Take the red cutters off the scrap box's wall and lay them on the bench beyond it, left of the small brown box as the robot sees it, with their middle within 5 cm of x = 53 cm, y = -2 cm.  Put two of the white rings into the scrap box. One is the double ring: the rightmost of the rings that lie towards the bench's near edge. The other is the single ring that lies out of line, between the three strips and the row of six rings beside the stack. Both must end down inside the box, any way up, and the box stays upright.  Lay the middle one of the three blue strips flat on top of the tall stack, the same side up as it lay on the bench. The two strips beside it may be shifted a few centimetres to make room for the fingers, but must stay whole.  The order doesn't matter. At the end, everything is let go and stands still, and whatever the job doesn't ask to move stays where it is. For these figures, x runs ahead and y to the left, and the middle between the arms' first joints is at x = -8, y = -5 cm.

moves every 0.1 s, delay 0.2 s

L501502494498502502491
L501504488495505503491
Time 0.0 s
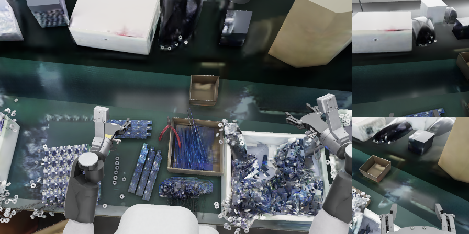C569 R604740347471558576593497538070e605745232 L447773351516557581598498481070e419765225

L503506478491509506475
L501508471489512509479
L502510464486515511476e424458510
L500514458483518514486
L498518453480521517492e410418531
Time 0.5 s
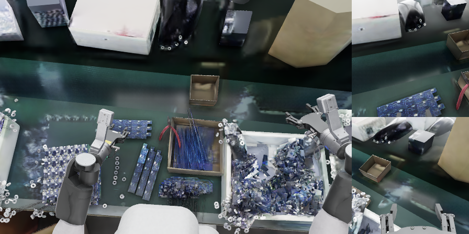C569 R604740347471558576593497538070e605745232 L449777339523570567594503466039e405755228

L495519450479522519500e427412538
L492520455480521519500e451419543
L493519462483520517500
L495521467483519516500
L497524468483519515500
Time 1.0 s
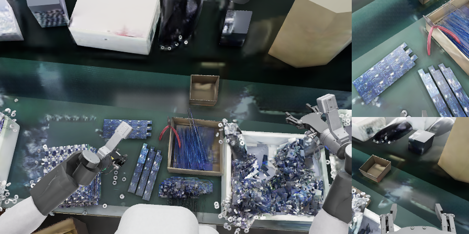C569 R604740347471558576593497538070e605745232 L450787315518594530573508432031e378724245

L496526472483518515500e507451557
L494529472483518515500e514456558
L491524480487515513500e516465548
L490517488491511510500e514476535
L494506499497505505500
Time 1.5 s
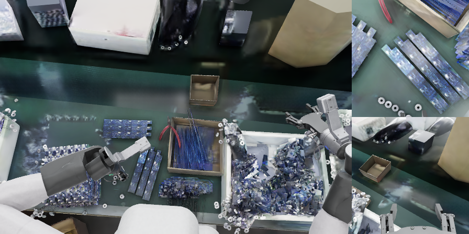C569 R604740347471558576593497538070e605745232 L450799301504600503551500414031e379708264

L499501501
hold
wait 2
L500503500
L501506499
L501506498
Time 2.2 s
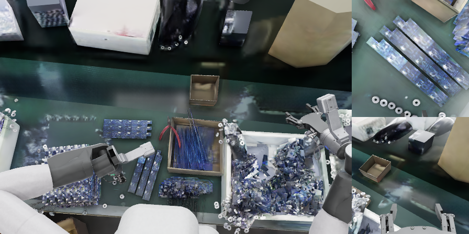C569 R604740347471558576593497538070e605745232 L449801301500600500547500412031e382703271

L501506497e504490508
L501507498e505487510
L499504501
L500505500
L502506499
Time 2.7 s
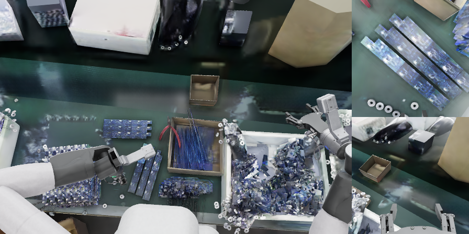C569 R604740347471558576593497538070e605745232 L449804300500600500547500412031e384700274

L502506498e506489510
L501506498e507486511
L498505501
L500505500
L501506500
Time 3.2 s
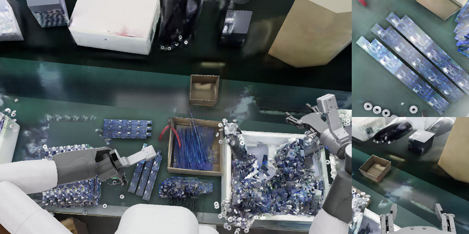C569 R604740347471558576593497538070e605745232 L450807299500600500547500412031e386698277

L500508499e505497506
L500507499e505496506
L500504500
L500504500
L500504500
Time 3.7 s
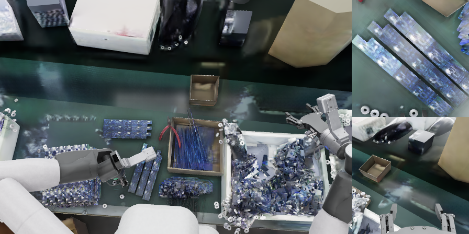C569 R604740347471558576593497538070e605745232 L450810299500600500547500412031e387698279

L500504499
L501504500
L501504499
L501504499
L500504499
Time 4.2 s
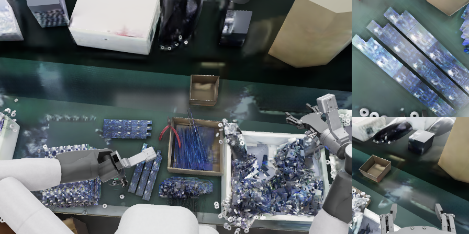C569 R604740347471558576593497538070e605745232 L450811299500600500547500412031e388698280

L500500500
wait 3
L500501500500500500487
L500502500500500500487
L500501500500500500483
L501500500500500500489
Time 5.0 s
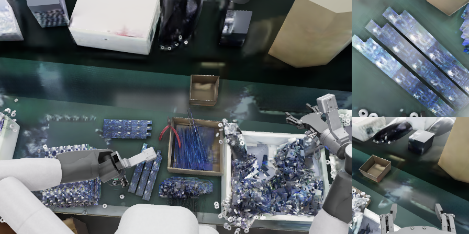C569 R604740347471558576593497538070e605745232 L450812299500600500547500412019e388698280

L501500500500500500494
L501500500500500500494
L500500500500500500494
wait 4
L501492500
L501485500
L509472504501499499490
L517464507502498498490
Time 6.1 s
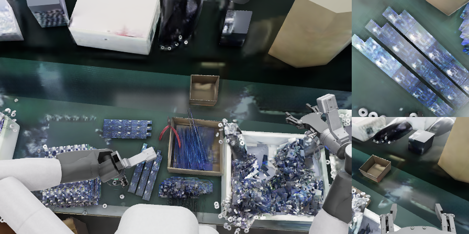C569 R604740347471558576593497538070e605745232 L450809299499600500547500412015e388697280

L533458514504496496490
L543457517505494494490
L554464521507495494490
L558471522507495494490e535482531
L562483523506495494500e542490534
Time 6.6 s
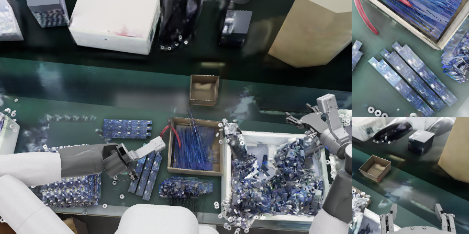C569 R604740347471558576593497538070e605745232 L467791304507600505556500417005e394691284

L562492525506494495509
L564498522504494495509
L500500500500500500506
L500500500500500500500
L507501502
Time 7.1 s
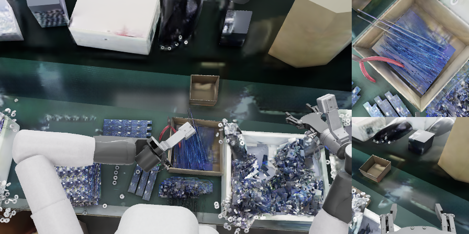C569 R604740347471558576593497538070e605745232 L491786311514598513562501422007e411689296

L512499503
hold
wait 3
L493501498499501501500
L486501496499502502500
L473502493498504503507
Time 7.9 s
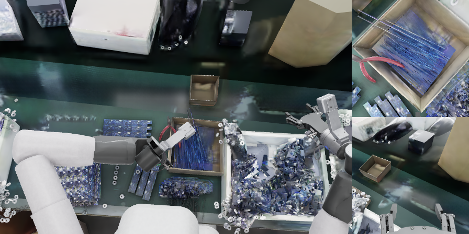C569 R604740347471558576593497538070e605745232 L492786312514598512564501423007e409689295

L464503490496505504507
L455511489495506506513
L450517488495508507509
L458525487494507506511
L468529488494506505507
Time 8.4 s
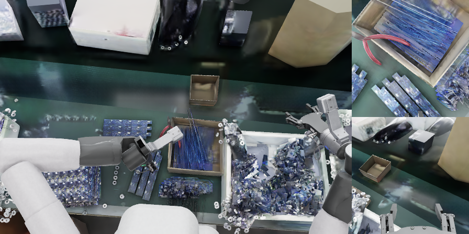C569 R604740347471558576593497538070e605745232 L473790309506600506554502416021e401689291

L480525492495504504507
L488520494497502503500e506499505
L495510497e507494505
L497503500
hold
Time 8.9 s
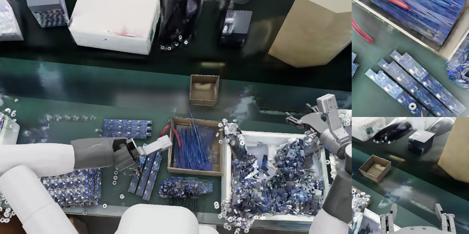C569 R604740347471558576593497538070e605745232 L464800305500600500548500412030e398692289

hold
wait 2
L500503500
L500506499
L500507498
L500507498e506496505
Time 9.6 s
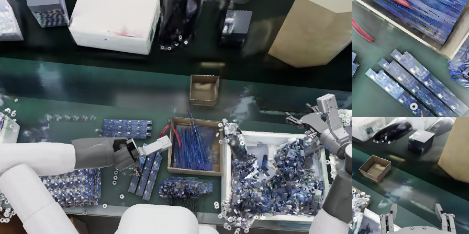C569 R604740347471558576593497538070e605745232 L464801306500600500548500412030e399692289

L500507498e507495505
L498506499
L499506500
L500507499
L500507499
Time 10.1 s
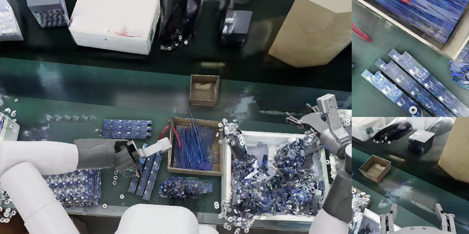C569 R604740347471558576593497538070e605745232 L464804306500600500548500412030e400692291

L500507499
L500508499
L500507498
L500505498
L500504499
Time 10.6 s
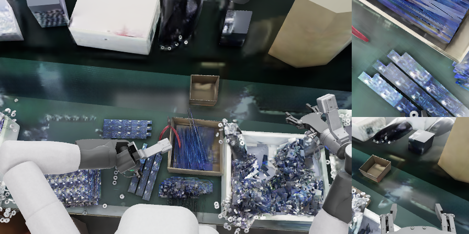C569 R604740347471558576593497538070e605745232 L464807305500600500548500412030e401693291

L500504499
L500505499
L500500500
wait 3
L500500500500500500487
L500501500500500500487
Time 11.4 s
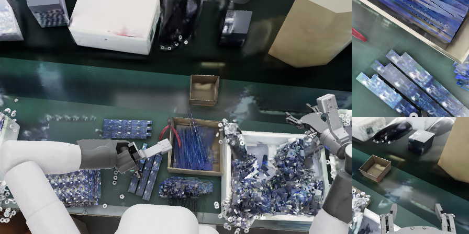C569 R604740347471558576593497538070e605745232 L464808305500600500548500412030e402694291

L500501500500500500483
L500501499500500500489
L500500499500500500493
L500500499500500500494
L500500500500500500494
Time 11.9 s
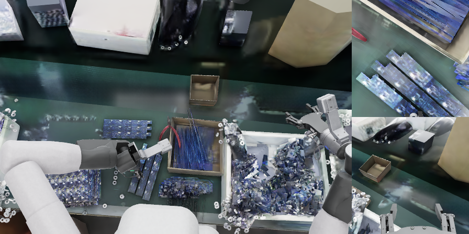C569 R604740347471558576593497538070e605745232 L464808306500600500548500412015e402694291

hold
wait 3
L500493500
L500485500
L508472504502499499490
L515464507503497497490
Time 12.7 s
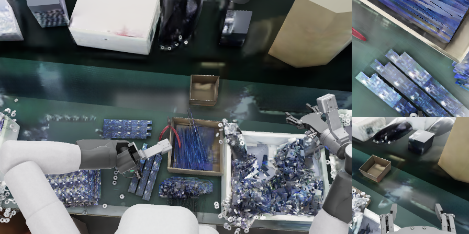C569 R604740347471558576593497538070e605745232 L464806305500600499548500412015e402692291

L531460512505495495490
L542459516506493494490
L555468519507493492490
L560478521507492492490
L562490520507492493490
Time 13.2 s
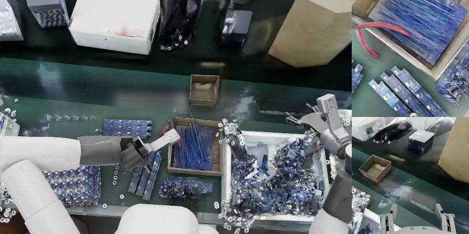C569 R604740347471558576593497538070e605745232 L481789309509599507558500419015e407687293

L564497520507492493490e539520521
L553511514504494495490e533533517
L544523510502496495490
L528533506501498497490
L516538502
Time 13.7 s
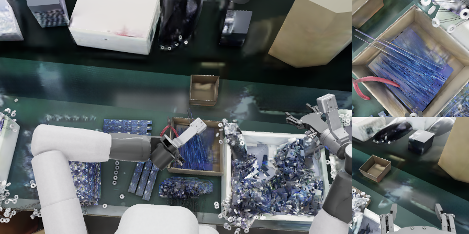C569 R604740347471558576593497538070e605745232 L508790318518597518568501427015e423694301

L507533500e508532500
L504524499e504529498
L503511499499499500514
L501503500499499500514
L502499500500500500511
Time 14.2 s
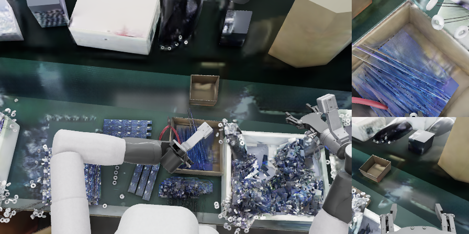C569 R604740347471558576593497538070e605745232 L513804318518597518569500428017e429706302

hold
hold
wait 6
L499493500499501500500
L498485499
L495470499499502502500
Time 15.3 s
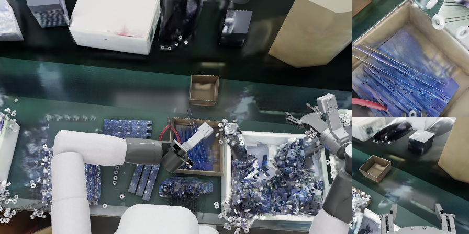C569 R604740347471558576593497538070e605745232 L513803318518597517569500427028e428705302

L492461497499504503500
L478462490499505503500e474486493
L462469480498505504500e461490487
L451484470496505503500
L446494468497506504500
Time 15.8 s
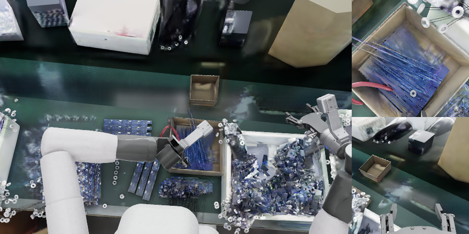C569 R604740347471558576593497538070e605745232 L504788312513598512564501423028e419698299

L443502466497505505500
L444503465497505504500
L444508465496505504500
L444513465496504504500
L446520464495504504500
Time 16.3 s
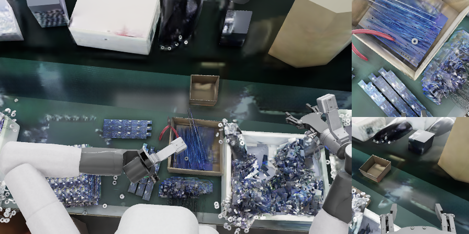C569 R604740347471558576593497538070e605745232 L475787297507600506554502416028e397697287

L448524464495504504500
L458526469496503503500
L467527473496501502500e484503474
L479523482497500501500e494498489
L488518490
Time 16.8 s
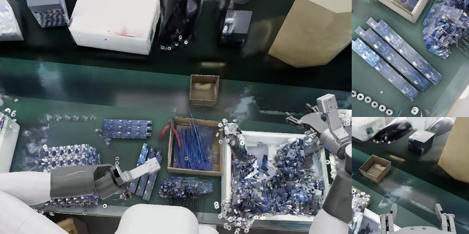C569 R604740347471558576593497538070e605745232 L452799284501600501548501412028e381700270

L494510497
L497504497
hold
hold
hold
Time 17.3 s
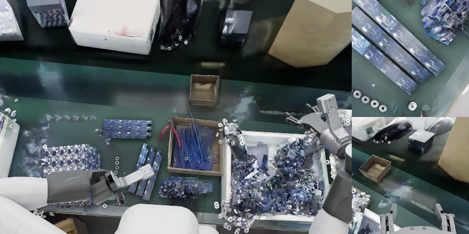C569 R604740347471558576593497538070e605745232 L449803281500600500548500412028e380700268

L500506500
L500512500
L499515499
L499516499
L500513499e506503509
L500511498e505502508
L500505500500501501480
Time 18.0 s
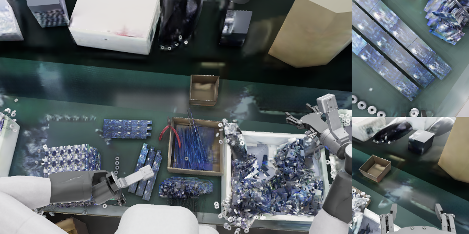C569 R604740347471558576593497538070e605745232 L449810281501600500548500412028e381702270

L500502500500500501480
L500500500500500500488
L500500500500500500494
L500500500500500500494
L500500500500500500494
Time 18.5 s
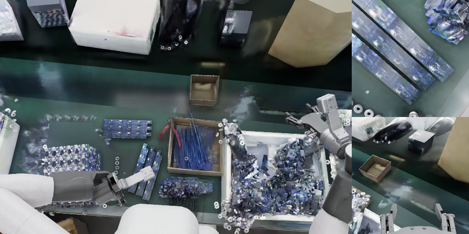C569 R604740347471558576593497538070e605745232 L449811281500600500548500412015e382702271

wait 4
L500493501
L500485501
L509473507501499499490
L517466513502498498490
L530462524504497496490
L540461531505496496490
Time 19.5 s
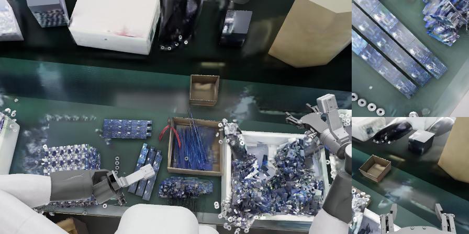C569 R604740347471558576593497538070e605745232 L452802283501600500550499413015e383699273

L548465538506495495490e528481537
L551470541506495495490
L552480542506495496490
L555488542506495495490
L555495540505495495490
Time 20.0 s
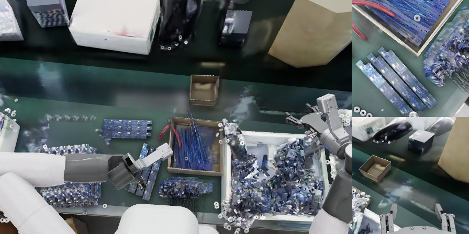C569 R604740347471558576593497538070e605745232 L475787298509599507559500419015e396693287

L555499539504495495490
L556500538504495495490
L556500537504494495490e542521520
L547510531503495496490e537530514
L540522523501496497490
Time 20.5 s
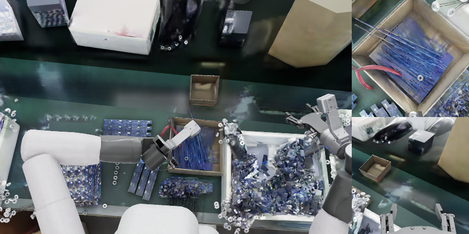C569 R604740347471558576593497538070e605745232 L504786317516597516566501425015e417696299

L525534513
L515539507
L505534502e508529497
L504524500e505524497
L503512499499500499514
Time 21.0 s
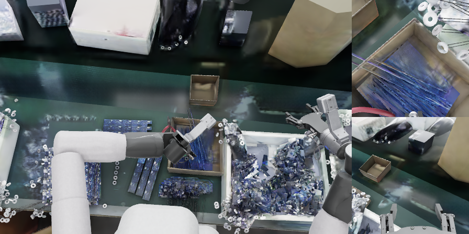C569 R604740347471558576593497538070e605745232 L516801325518597518569501427015e429708302

L502503499500500499514
L500499500500500500511
hold
hold
hold
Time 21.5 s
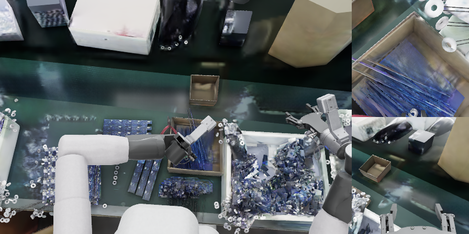C569 R604740347471558576593497538070e605745232 L516804324519597518569500427028e430712301

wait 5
L500493501502499499500
L500487501504499498500
L501474500506498495500
L501465500508498494500
L489458504513497491500
L477455507517496488500e449499480
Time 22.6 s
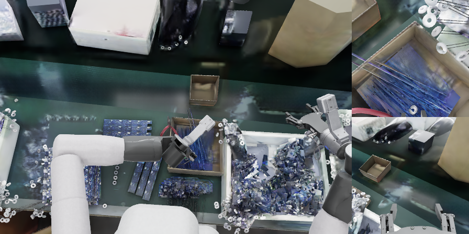C569 R604740347471558576593497538070e605745232 L516794325523594526571502429028e422711299

L456474510516495488500e435507466
L445493510514495488500
L441514509513495490500
L445525507513495490500
L456534502509496492500
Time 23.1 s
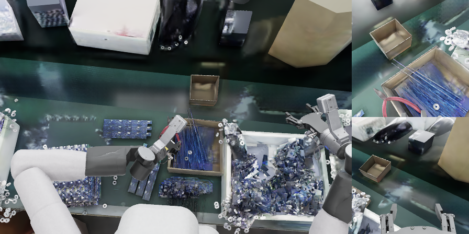C569 R604740347471558576593497538070e605745232 L497782334540573555576506436028e398711286

L467537499507496494500e483519470
L479530500505497496500e492518481
L486525497502498497500
L494511499
L497507498
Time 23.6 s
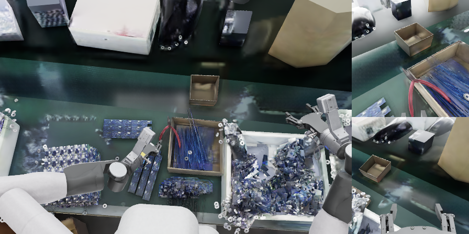C569 R604740347471558576593497538070e605745232 L483794336545559567580506441028e386717273

L500502499
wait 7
L502504504498500500496
L505508509497500499500
L509510515497501499494
L510512518496501499500
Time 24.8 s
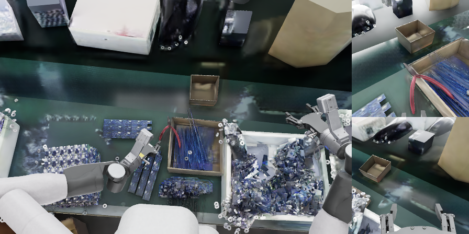C569 R604740347471558576593497538070e605745232 L483798337545561565580503441025e387719274

L510512518
L510511517
L509510511
L507508508
L504503505500500500478
